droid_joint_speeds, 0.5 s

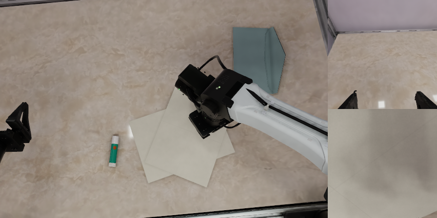R joints 43 122 95 -66 -1 17, 284 -129 47, -6 -3 -100, 45 -90 0, 51. L joints -17 54 33 -4 -11 -8, 326 330 207, 91 -8 -41, -7 -100 4, 67. Camera 156 -6 752, 25 0 -97, -9 -100 -2

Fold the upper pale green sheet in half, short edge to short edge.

[-0.08, 0.28, 0.49, -0.12, -0.03, -0.59, 0.12, -0.40, 0.05, -0.12, 0.05, -0.07, 0.43, 0.49]
